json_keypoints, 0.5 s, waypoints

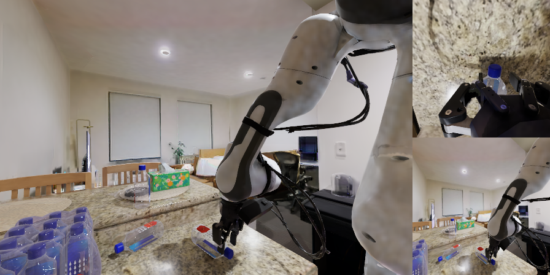R 386 -32 54, 16 0 -99, 1 100 0, 59. Camera 32 397 400, 72 -70 2, -70 -72 -2
{"arm": {"points": [367.0, -31.2, 172.7, 385.3, -71.0, 54.3, 386.1, 7.7, 54.1]}}

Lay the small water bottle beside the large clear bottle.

{"arm": {"points": [488.1, -83.7, 282.1, 467.0, -71.3, 158.3, 502.2, -6.1, 183.5]}}
